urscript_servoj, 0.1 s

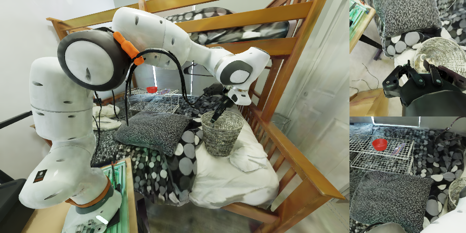R joints -2 20 -4 -87 21 98 49, 632 30 311, -13 35 -93, 87 49 7, 50. Camera 235 -351 620, 33 81 -48, 91 -40 -5
servoj([-0.0320, 0.3504, -0.0691, -1.5099, 0.3645, 1.7061, 0.8531])
rq_move(111)

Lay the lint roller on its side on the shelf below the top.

servoj([-0.0289, 0.4513, -0.0691, -1.3749, 0.4312, 1.6902, 1.0314])
rq_move(112)
